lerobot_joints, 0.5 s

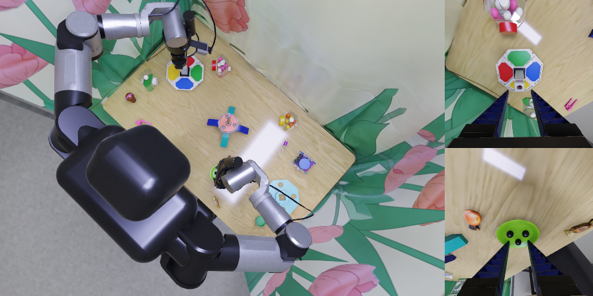R joints -50 -58 80 -119 -62 57 44, 176 -105 19, -13 22 -97, -87 -50 0, 41. L joints -68 66 -69 -83 85 75 104, 412 306 120, 1 -1 -100, -76 -65 0, 51. Camera 157 -153 1235, 9 8 -99, 68 -73 0
{"right_j1.pos": -49.8, "right_j2.pos": -57.7, "right_j3.pos": 79.8, "right_j4.pos": -119.3, "right_j5.pos": -62.3, "right_j6.pos": 56.6, "right_j7.pos": 44.2, "right_grip.pos": 39, "left_j1.pos": -68.2, "left_j2.pos": 66.1, "left_j3.pos": -69.2, "left_j4.pos": -82.8, "left_j5.pos": 84.7, "left_j6.pos": 75.2, "left_j7.pos": 104.4, "left_grip.pos": 50}

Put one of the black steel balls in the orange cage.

{"right_j1.pos": -49.8, "right_j2.pos": -57.6, "right_j3.pos": 79.9, "right_j4.pos": -119.2, "right_j5.pos": -62.3, "right_j6.pos": 56.5, "right_j7.pos": 44.2, "right_grip.pos": 25, "left_j1.pos": -68.2, "left_j2.pos": 66.1, "left_j3.pos": -69.2, "left_j4.pos": -82.8, "left_j5.pos": 84.7, "left_j6.pos": 75.2, "left_j7.pos": 104.4, "left_grip.pos": 51}
